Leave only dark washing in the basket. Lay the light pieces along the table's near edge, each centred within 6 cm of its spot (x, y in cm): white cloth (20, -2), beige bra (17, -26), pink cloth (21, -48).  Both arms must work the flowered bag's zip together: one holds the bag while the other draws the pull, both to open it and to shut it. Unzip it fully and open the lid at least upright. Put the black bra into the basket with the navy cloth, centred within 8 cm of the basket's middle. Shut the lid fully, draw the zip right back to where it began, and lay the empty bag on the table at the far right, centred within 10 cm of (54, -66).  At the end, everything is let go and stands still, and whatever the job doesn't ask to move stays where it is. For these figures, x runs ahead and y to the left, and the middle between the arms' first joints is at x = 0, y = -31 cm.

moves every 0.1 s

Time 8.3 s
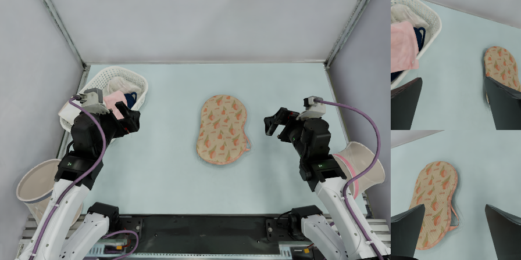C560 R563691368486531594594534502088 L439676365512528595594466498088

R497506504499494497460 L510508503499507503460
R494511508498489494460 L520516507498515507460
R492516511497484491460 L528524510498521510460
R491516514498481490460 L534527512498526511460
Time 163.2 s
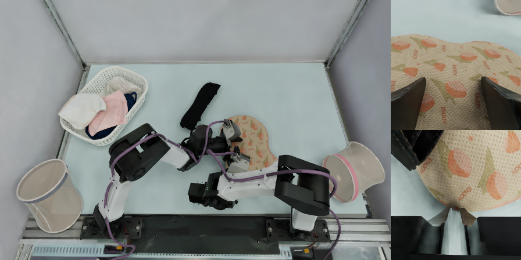C560 R526738327534572560589496454011 L539724360596516521523490403077

R500501499500500501491 L507463504509501490500
L507463505509501490500
L498452505509500491500
L489440505508499491500
L481429505508499492500
L486430506508499491500
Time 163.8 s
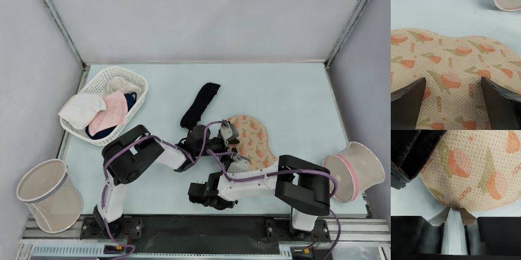C560 R526737327534572560589496455011 L536722357596520520523488403077

L495432510510500488500
L487436515509497491510
L475442517507494495510
L463435520506491497507
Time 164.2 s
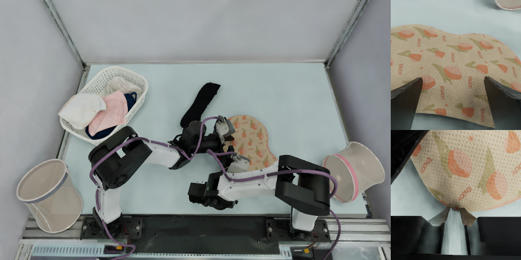C560 R526738327534572560589496455011 L530718358594525523527487405087

L473431520509492493500
R501501500 L486438518510494491500
R505501504 L483450518508493495500
R508500508 L472457520505490499500
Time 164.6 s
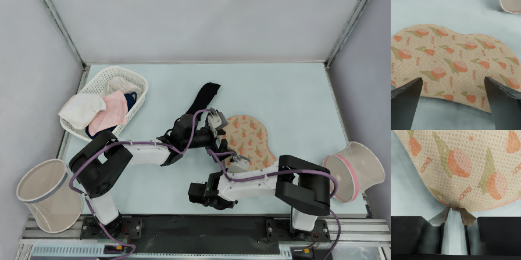C560 R526738327534572560589496455011 L524712360592527527531487406087

R511499511 L462451525505488500500
R514499515 L457442528506486500500
R519498517 L456442528506486500500
R522498516499501496491 L458448525505486502500
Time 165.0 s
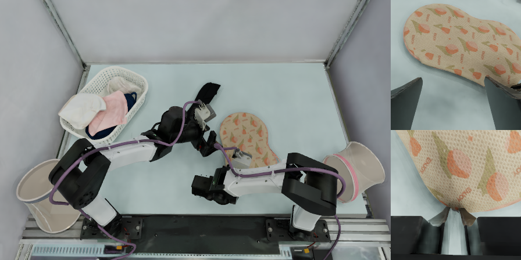C560 R526738331530574561589501455011 L511709364585538536544485411087

R528497520499500494491 L459449526504486503500
R533497523499500493491 L460446528505486503500
R537497524499500492491 L461443530507486502500
R540497525499499491491 L459442530507486502500
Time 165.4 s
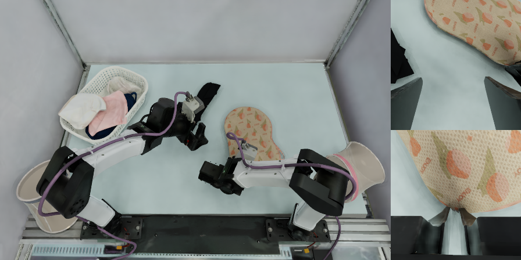C560 R530738339528575560588505453011 L496707368573553543558484420087

R541497525499498490491 L458443529507486503500
R541497524499498490491 L459444528507487503500
R542497525498498490491 L458444528508487504500
R541497525498497490491 L457445527508487504500
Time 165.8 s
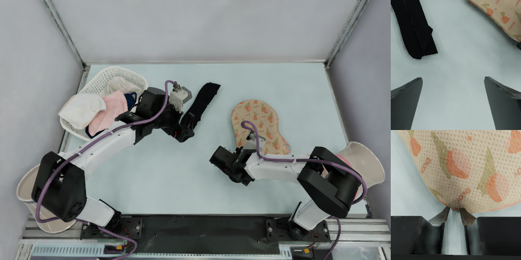C560 R538738348528575560588505453010 L483704372561563548569486429087

R540497523498497490491 L457446527508487504500
R540497523498497490491 L456446527508487505500
R539497523498497491491 L455448527508486505500
R537497522497498491491 L458450527508487505500
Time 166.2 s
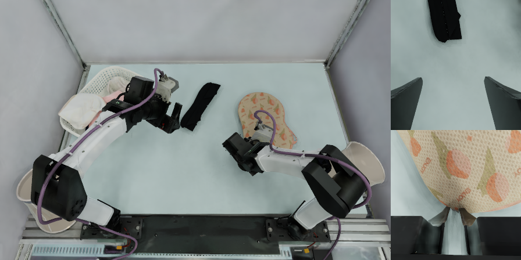C560 R546738358529574561588504453010 L470698376548571551579491439087

R538497524497498491491 L457457528507484505500
R539497526497498492491 L455462529506482505500
R534497522498498492491 L462466527507484504500
R534498525498498493491 L462468528508482503500
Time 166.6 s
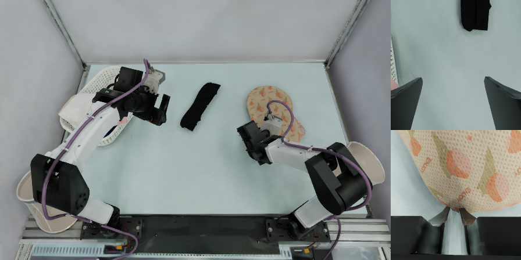C560 R555737366530574560588503453010 L457696379533578552587495451087

R532498528498497493491 L463467529509480502500
R528498525498498494491 L468466529511482500500
R530497528498499494491 L466467531511478500500
R530497530497499494491 L465468532511476500500
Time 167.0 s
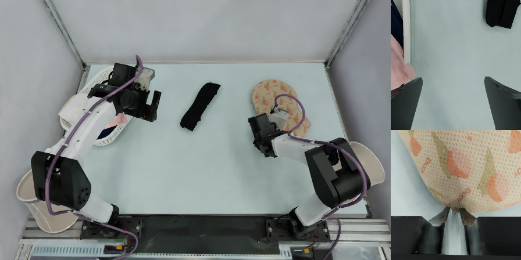C560 R562737375529573562589502455010 L448697382520582553594499465087

R525498524497499495491 L472467531512480499500
R524499521497499495491 L469468533513477499500
R521500516496499495491 L466469532513475499500
R521500516496500495491 L461470535513471499500
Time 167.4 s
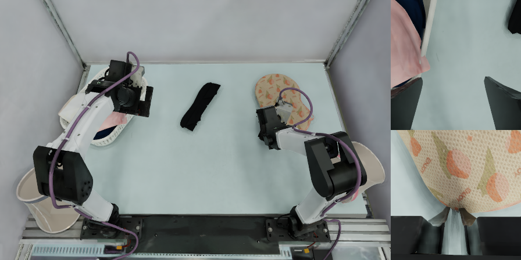C560 R567738382529573562590502456010 L440699385507585553599502483087

R522501517496501496491 L456470537513469500500
R518501509496501496519 L455471537513468501500
R514501503495501496519 L455472536513468501500
R510502498495501496517 L454472536513468502500
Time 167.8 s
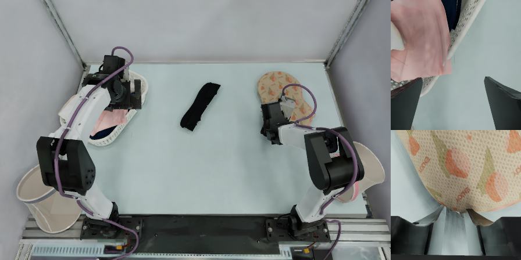C560 R570738386529573562590501456027 L428701390490586550599507509087

R508500498496501497500 L453472535513467502500
R508498498497501497500 L452472534513467503500
R508497498497502497500 L452472533513467503500
R506483496497502497500 L455472531513469503500
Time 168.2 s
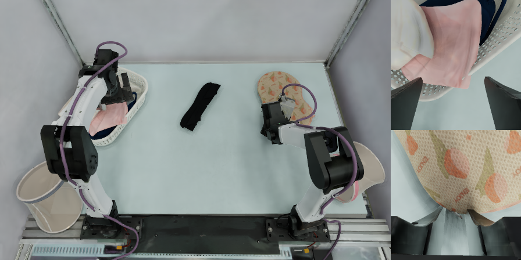C560 R570738386529573562590500457028 L417703395473587542593511535087

R504468494497502497500 L457472529513471504500
R503461492498502498500 L462473526513475504500
R507451489500501498500 L463473525513475504500
R511448486502500498500 L461473524513475504500
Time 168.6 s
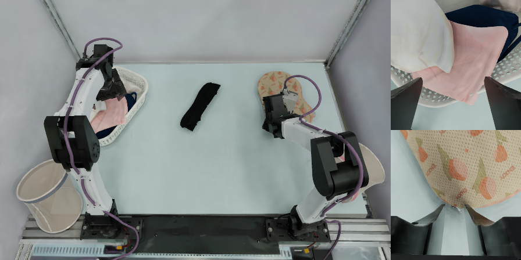C560 R571728386529573561590500457028 L409704399462586534583515553087

R513454484501499497500 L462473524513476504500
R521459482501498497500 L460474524512476505500
R526462482501496497500 L460475522511476505500
R526466483501495497500 L462474522512477505500
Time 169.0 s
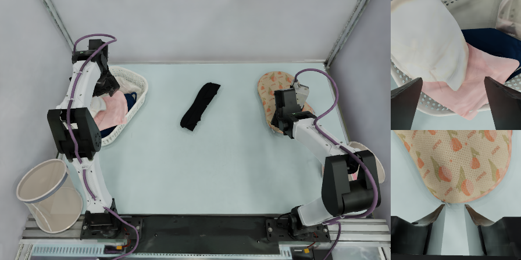C560 R577715383530570564590500457028 L401705403455586525572518567087

R527465483503493497500 L461476520511476506500
R525466484503491497500 L460476518510475506500
R523470484503491498500 L461476518510476506500
R524470484503490498500 L469476512510482506500
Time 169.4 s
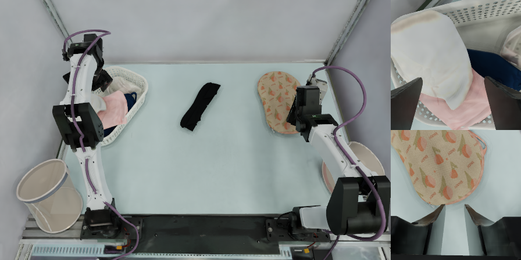C560 R586704380529566570592500461028 L393706408449584516558520579087

R521472485502490498500 L477476505510488505500
R519473486502489498500 L484473502510492505500
R511478490502491499500 L486470507512494505500
R507479492503491499500 L486470509513494505500
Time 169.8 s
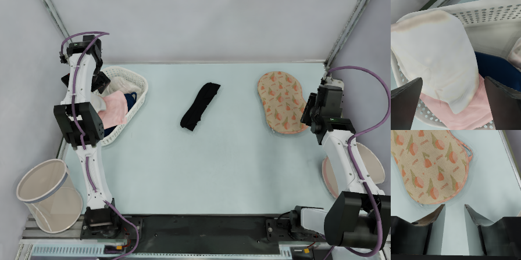C560 R594698377526564573594499466028 L392707406448585511554523581087

R505480493503492500500 L486470511513495505500
R506481494503493500500 L487471511513496505500
R506480495503494500500 L489473510512497504500
R503481496503495500500 L493479507509498502500
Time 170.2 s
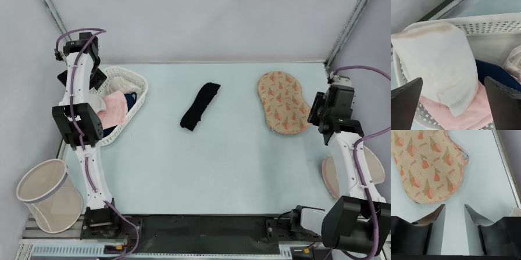C560 R598694376524563574595499470028 L389703408444582514550520584087

R501484496503495500500 L497484505506499501500
R501485495503496500500 L500490503504500500500
R502485495503496500500 L501498501
R502484496503496500500 L502503499
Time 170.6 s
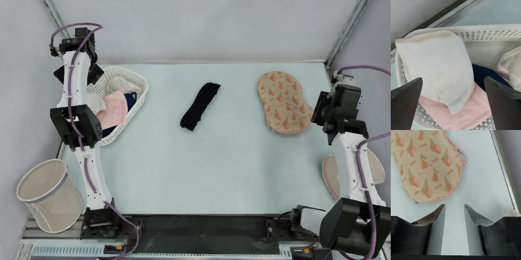C560 R599693375522562575596499472028 L388699409443580519549515586087

R501485497504497500500 L502506498
R499488497503497500500 L502508497497501499500
R497490497503498500500 L502508498497501499500
R496491498502498500500 L502505499
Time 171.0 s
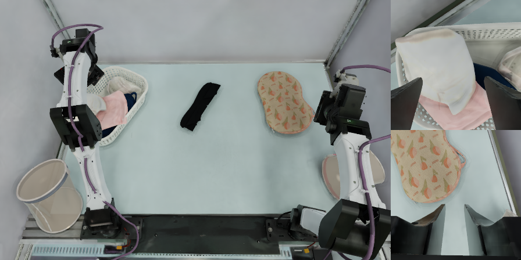C560 R600691375522561576596499474028 L388700409443580518549516586087

R497492498 L502502500
R497492498 L501502500
R497492499 L501502500
R497492499 L501502500
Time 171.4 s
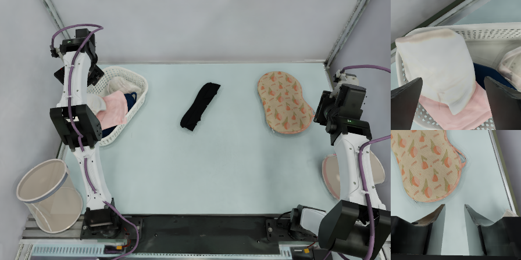C560 R600690374521561577597499474028 L388700409443580518549516586087

R498494499 L501502500
R499497500 L502502500
L501502500
L501502500
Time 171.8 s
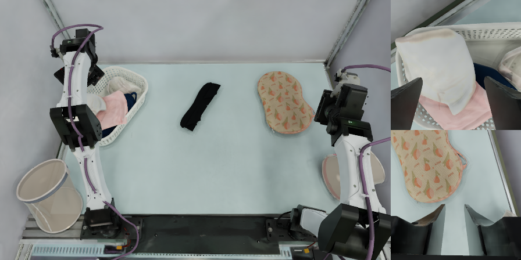C560 R600689374520559578597500475028 L388700409443580518549516586087

L501501501
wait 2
L500510501498500498500
L499517502497500496500
L498522502496500495500
L497526502495500495500
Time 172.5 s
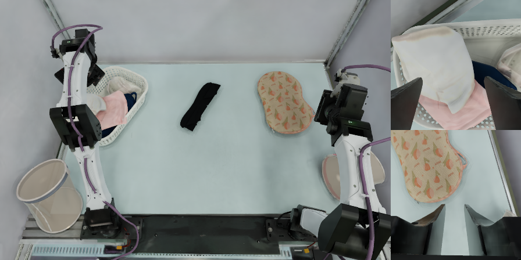C560 R600689374520559578597500475028 L389701409446582518550515585087

L496528502495499495500
L497528502495500495500
L497525502495500496500
L497524502495500496500
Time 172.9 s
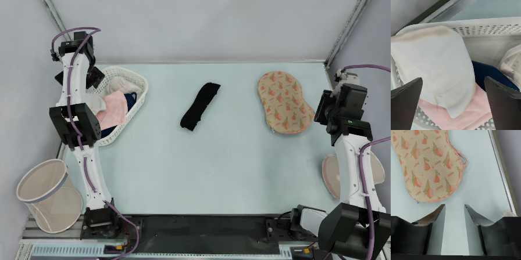C560 R600689374520560578597500475028 L388705409449584516551515585087

L497524502495499497500
L497524502495499497500
L497518502497499497500
L497511502
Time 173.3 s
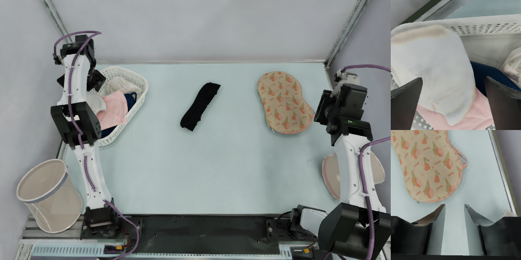C560 R600689374520560577597500475028 L388709409451586513551516584087

L497508501
L497507501
L498507502
L498507501
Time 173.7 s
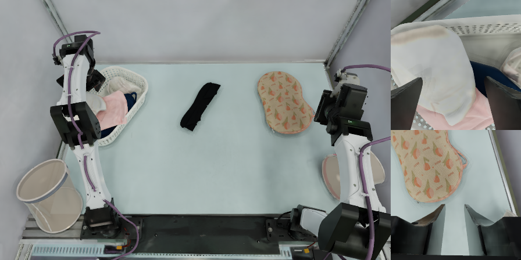C560 R600689374520560577597500475028 L388709409452587513551515585087

L498507501
L498507500
L499505500
hold
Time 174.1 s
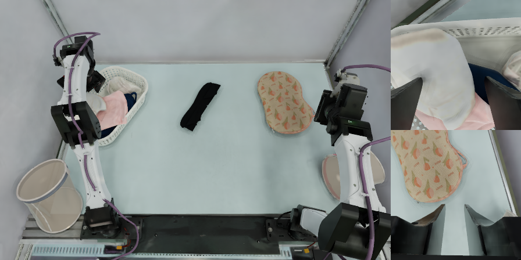C560 R600689374520560577597500475028 L387711410452587512551516585087

hold
L501497498
L501497499
L501498499
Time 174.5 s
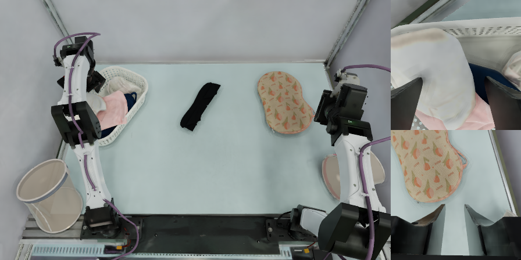C560 R600689374520560577597500475028 L387712410452587512551517585087

L501498499
hold
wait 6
L500502500
L500504500
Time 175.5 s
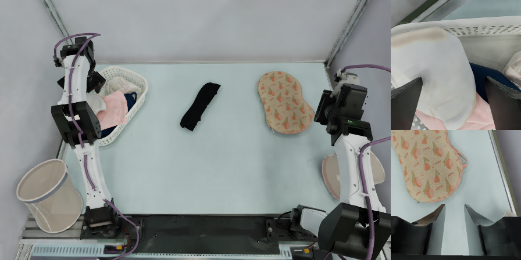C560 R600689374520560577597500475028 L387712409452587511551517584087

L500505501
L500504503
L499501504504500501500
L499499505504500501500
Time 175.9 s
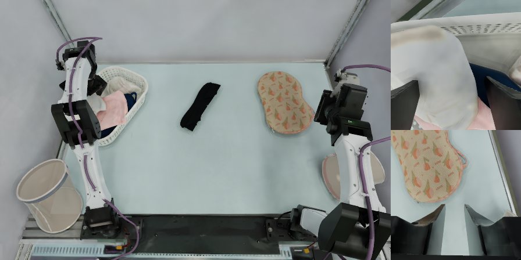C560 R600689374520560577597500475028 L387716408453588509551519584087

L499501505504500501500
L499504505
L500500500500500500500
hold
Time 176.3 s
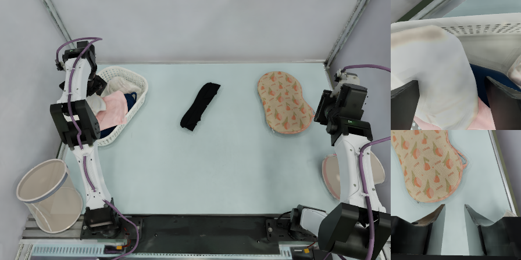C560 R600689374520560577597500475028 L387716408452587510551518584087

hold
hold
L501503499
L502507499498500499500
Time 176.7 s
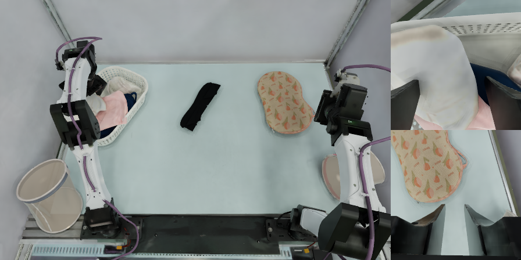C560 R600689374520560577597500475028 L387715408452587510551518584087

L502510498497500498500
L502510498498500498460
L502510498498500499460
L501510500498500499460
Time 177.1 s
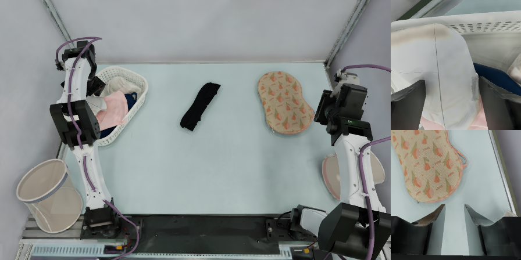C560 R600689374520560577597500475028 L388715408453588510551518584070

L501510499498500499460
L501510499498500499460
L501510499498500499460
L501510499
L501510498
L501509498
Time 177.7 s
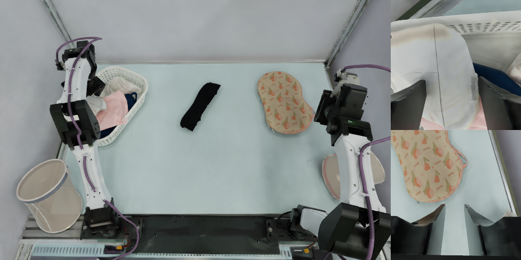C560 R600689374520560577597500475028 L388716408453588510551517584069

L501509498
L501507498
L501507498
L501507498
L501507498
L500504499
L500500500500500500490
L500486500
L500473500
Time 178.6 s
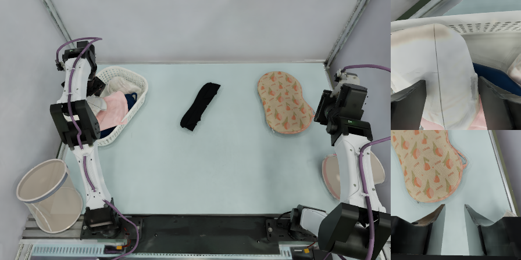C560 R600689374520560577597500475028 L388715408453588510551518584069

L500459499501505500490
L500448497503509499490
L501448491502516498490
L501450490501521496490
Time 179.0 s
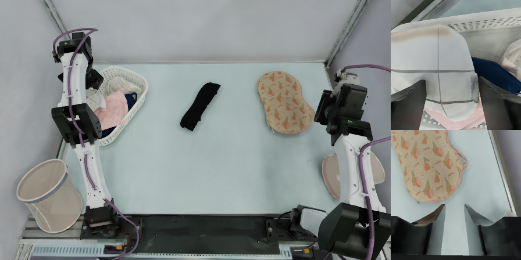C560 R600689374520560577597500475028 L389707409457589514558516580069

L500457489501525496490
L500455490504527496490
L500456492506529496490
L501453495509529496490
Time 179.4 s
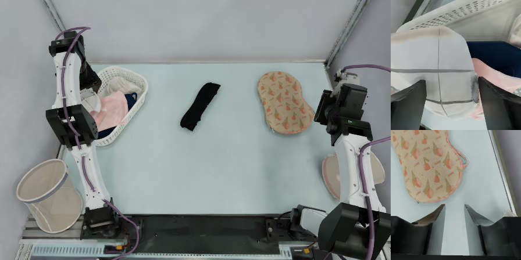C560 R600689374520560577597500475028 L389703405468593517576514564069

L501450500513530496490
L501453501513530496490
L502455500512530496490
L502456501512530496490
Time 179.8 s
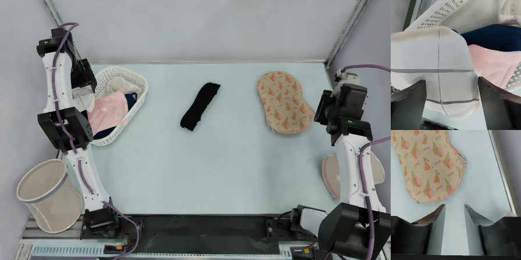C560 R600689374520560577597500475028 L389698404481594527590505543069

L510463490509524497490
L517467477507519498490
L524472465504514500490
L520470475507510501490
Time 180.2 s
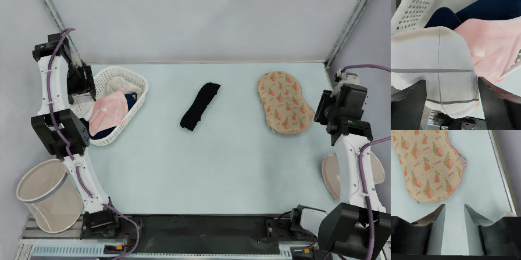C560 R600689374520560577597500475028 L393697394491597524596502529069

L519470480509509502490
L522477482508509502490
L526485473504510501490
L521483480505508501490
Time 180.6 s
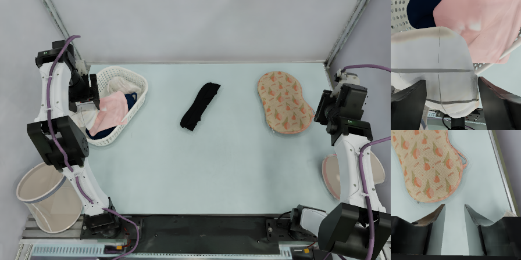C560 R600689374520560577597500475028 L399697384493598521597502523069

L520481481506508501490
L521482478505507501490
L525487470503508500490
L521485477504507500490
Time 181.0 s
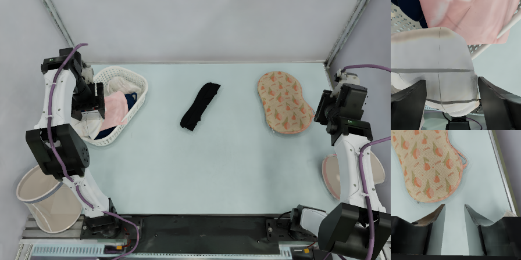C560 R600689374520560577597500475028 L405698376495598518598502517069

L521485476504507500490
L521487475503507500490
L526492466500508500490
L521490474502507500490
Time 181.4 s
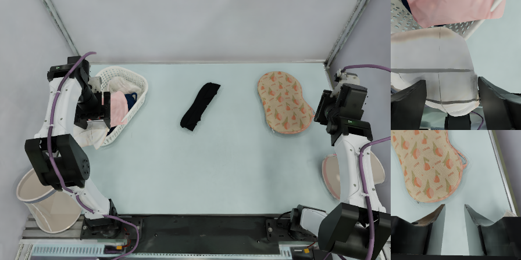C560 R600689374520560577597500475028 L412698367497599514599502511069

L520492473501507500490
L520495471501506499490
L524501465498507499490
L520498473500506499490
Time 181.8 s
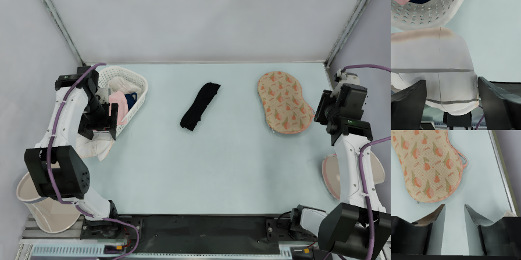C560 R600689374520560577597500475028 L417700358498599510600501506069

L518503477500506499490
L517510477500505499490
L520519473498506499490
L517512482501505499460
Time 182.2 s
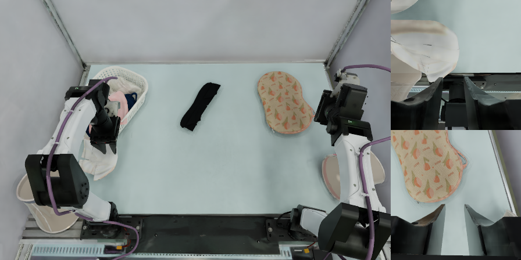C560 R600689374520560577597500475028 L423707347499600501600501498028

L515514490502505499470
L514520494503505499473
L516528492501506499487
L519532492501508499500
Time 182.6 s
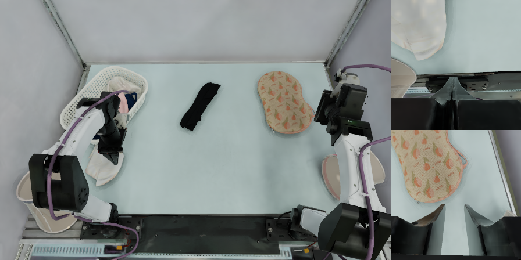C560 R600689374520560577597500475028 L426716342498600496600501491000

L521531497503509499500
L519524503505508498500
L519522506506508498500
L519519508506508498500
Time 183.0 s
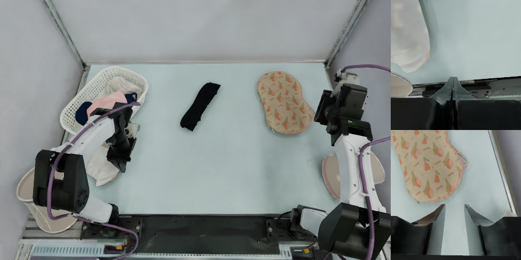C560 R600689374520560577597500475028 L431725339498600496598501482000

L519519507505508498500
L516513507503506498500
L513510508503504498500
L512508508504504498500
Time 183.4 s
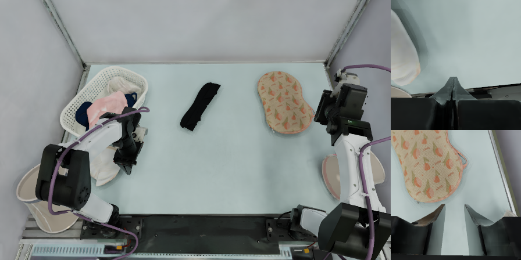C560 R600689374520560577597500475028 L434730340498600496597501476000

L513508505503504498500
L512507503503504498500
L511506504502504498500
L511506504502503498500
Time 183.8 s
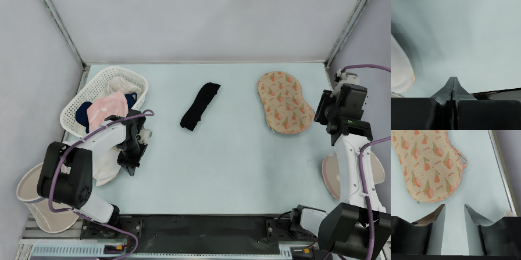C560 R600689374520560577597500475028 L437733340498600497596501472000

L511506504502503498500
L510505503502503498500
L508502503502502498500
L507499504502501498500
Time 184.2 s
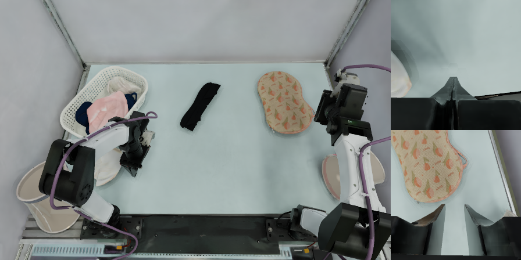C560 R600689374520560577597500475028 L438735340498600497595501469000

L506498504
L506498503
L505498503
L504498503
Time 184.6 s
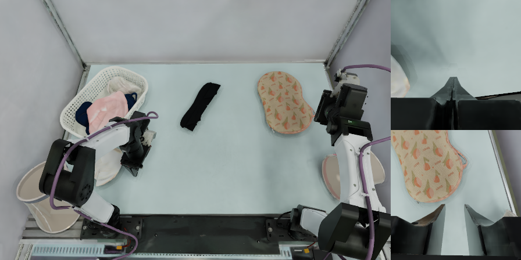C560 R600689374520560577597500475028 L439735340499600498595501469000

L502498503
L501498503
L501498503
L501498503
L501498503
L501498503
L500498502
L500498502
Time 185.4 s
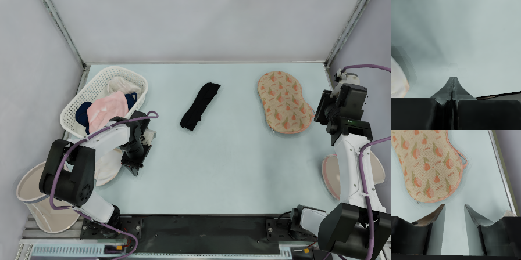C560 R600689374520560577597500475028 L439735340499600498595500469000

hold
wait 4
L498481501501504500540
L495462503501507500540
L486447505501509500537
